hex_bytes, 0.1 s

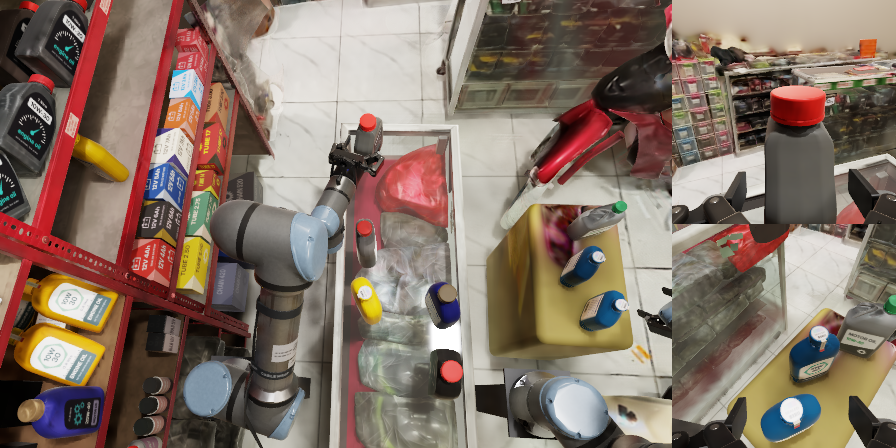R 684 1192 205, -39 77 51, 80 1 60, 88. L -26 1109 660, 36 24 90, 93 0 -37, 88. Camera 1246, -9 93 35, 100 10 0

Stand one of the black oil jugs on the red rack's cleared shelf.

8008008008008008000067FF800808800800800009
